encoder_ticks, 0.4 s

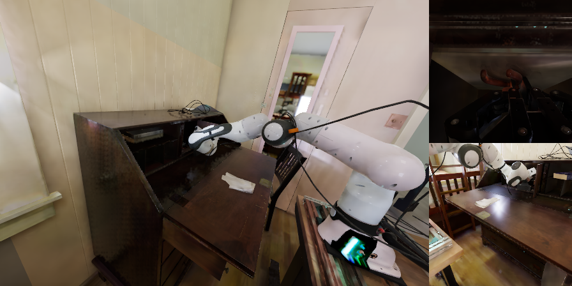R joints -20 77 16 -53 19 184 -38, 914 -223 16, 81 -10 -58, 10 99 -3, 10. Camera 356 589 419, 32 -89 -33, -91 -39 16
1824,2920,2230,1449,2262,4144,1619,10

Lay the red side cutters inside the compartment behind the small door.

1826,2939,2237,1479,2264,4138,1634,0
